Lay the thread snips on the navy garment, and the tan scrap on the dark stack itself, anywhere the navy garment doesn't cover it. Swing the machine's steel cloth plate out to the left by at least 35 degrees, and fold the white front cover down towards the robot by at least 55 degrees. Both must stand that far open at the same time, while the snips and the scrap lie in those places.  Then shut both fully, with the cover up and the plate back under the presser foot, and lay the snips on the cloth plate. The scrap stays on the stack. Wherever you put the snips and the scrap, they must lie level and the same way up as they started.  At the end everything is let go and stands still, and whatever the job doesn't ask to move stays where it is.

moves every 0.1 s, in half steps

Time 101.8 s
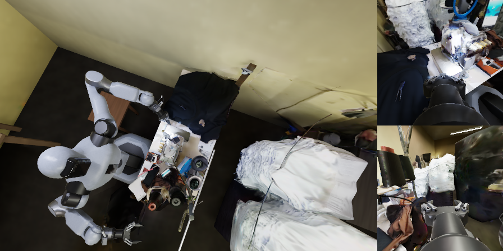C579 R432828130595529491490504401090e283834174 L468863319550570449429500430000e346780375

L495500494
L495500492
L493500491
L500500500
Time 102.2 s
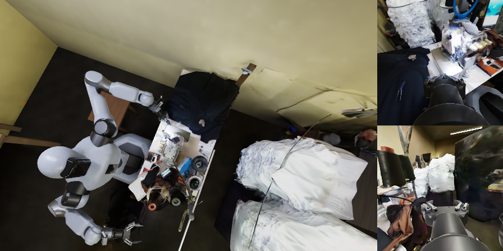C579 R432828130595529491490504401090e283834174 L468863319550571450429500429000e345780375

L500500500500500500500
hold
hold
L508488525500500500538
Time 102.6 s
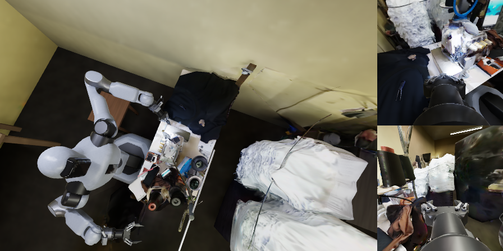C579 R432828130595529491490504401090e283834174 L468863319550571450429500429003e346780375

L519478553500500500538
L526474566502498500532
L534486569502496500512
L540496569502494500500
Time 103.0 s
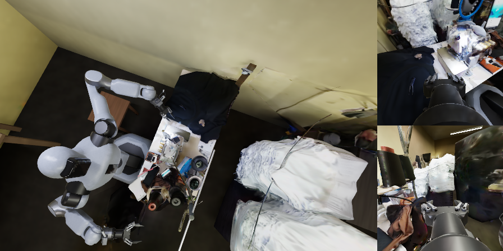C579 R432828130595529491490504401090e283834174 L472860330549571450430499429038e348779375

L542500571504494500500
L542498569504494500500
L544500570502494502500
L544500568
